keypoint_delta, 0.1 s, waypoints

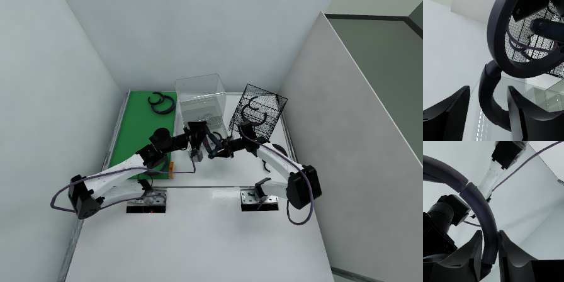R 37 722 318, -93 34 -14, 33 62 -71, 15. L -4 604 382, 94 -4 34, 16 93 -34, 40. Camera 964, 3 88 47, 100 -4 0

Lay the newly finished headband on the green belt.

R500500500505510489495491510 L500500500493462513506536486
